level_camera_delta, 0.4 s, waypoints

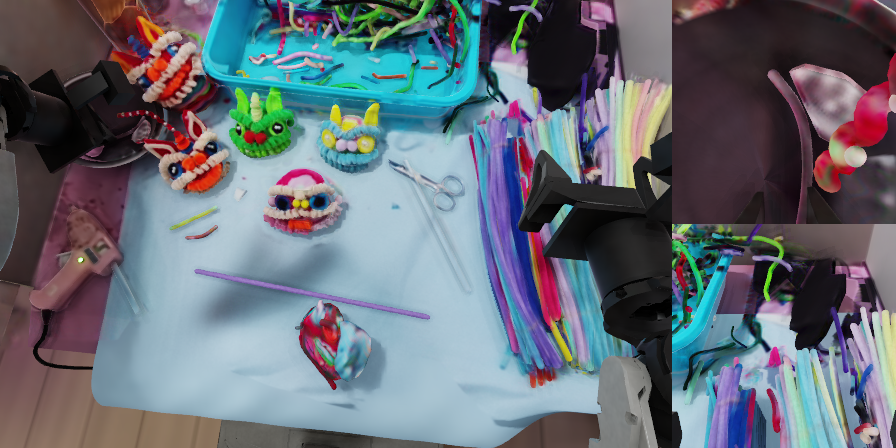R 232 357 175, 10 36 93, 99 1 -11, 89. L -343 479 297, 7 92 37, 47 30 -83, 18. Camera 510, -4 95 32, 100 4 0

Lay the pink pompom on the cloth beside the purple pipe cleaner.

R500498501 L503500494498500499499
